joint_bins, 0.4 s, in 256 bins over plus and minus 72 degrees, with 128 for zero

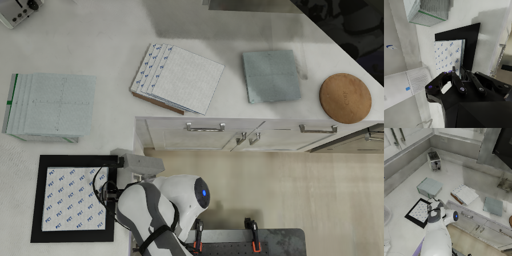R joints 12 -13 28 -153 89 140 147, 321 381 57, 1 76 -65, -1 -65 -76, 20. Camera 299 193 990, 23 -7 -97, -2 -100 6

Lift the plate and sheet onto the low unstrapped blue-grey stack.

127 125 126 125 126 125 127 58
